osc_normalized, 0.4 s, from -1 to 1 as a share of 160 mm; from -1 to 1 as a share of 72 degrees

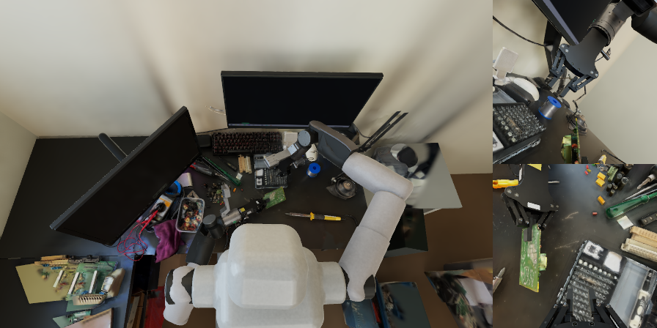R 438 -88 142, -18 39 -90, 91 41 0, 18. L 329 -43 96, 41 -91 -1, -68 -31 66, 4. Camera 13 50 1192, 41 0 -91, -2 -100 -1

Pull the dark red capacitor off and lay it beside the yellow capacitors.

[-0.003, 0.001, 0.003, 0.001, 0.000, 0.000, 0.48, -0.002, -0.001, 0.000, -0.251, 0.563, 0.002, 1.00]
